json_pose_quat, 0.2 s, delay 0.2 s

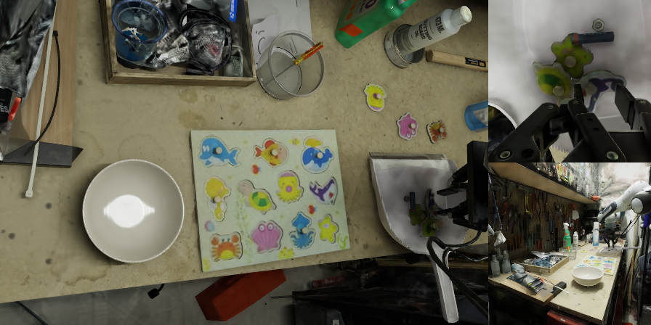R 466 -624 45, -11 -6 -99, 96 -27 -9, 39. Camera 444 203 715, 13 -48 -87, -6 -88 48
{"arm": {"position": [0.466, -0.624, 0.045], "rotation": [0.009, -0.793, -0.606, 0.060], "gripper": 0.039}}

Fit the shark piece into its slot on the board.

{"arm": {"position": [0.459, -0.629, 0.033], "rotation": [0.002, -0.790, -0.608, 0.081], "gripper": 0.038}}
